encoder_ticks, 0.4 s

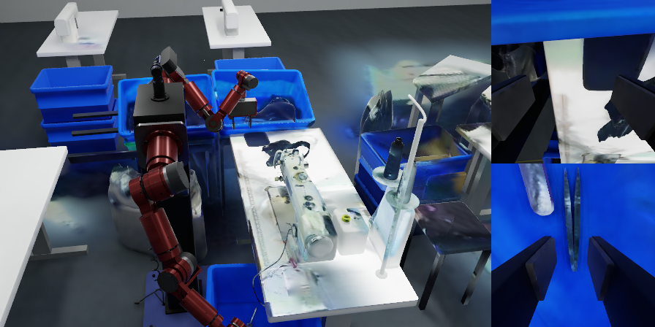R joints 111 -62 107 29 -143 63 -102, 247 -646 -258, 12 21 -97, 83 -56 -1, 31. L joints -128 -117 79 -107 41 137 -67, 373 429 104, -1 -2 -100, 100 2 -1, 78. Camera 116 -1555 1228, 11 82 -56, 99 -14 0
3308,1343,3267,2382,421,2769,892,31,586,716,2946,831,2517,3606,1289,78

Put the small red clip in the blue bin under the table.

3170,1365,3253,2721,467,2933,1058,30,586,716,2946,831,2517,3606,1289,78
